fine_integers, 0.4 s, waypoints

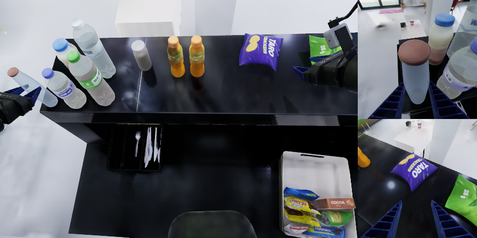R 525 -325 526, 71 34 -62, 43 -90 0, 56. L 527 474 518, 86 -23 -45, -26 -97 0, 42. Camera 141 -10 1099, 39 7 -92, -4 -100 -9
52475,-32505,52650,-26012,-5914,-12574,5588,52700,47399,51788,25431,-3331,15688,4250

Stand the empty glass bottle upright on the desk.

52474,-32502,52663,-26021,-5903,-12572,5630,52674,47398,54684,25483,-3322,15594,2625
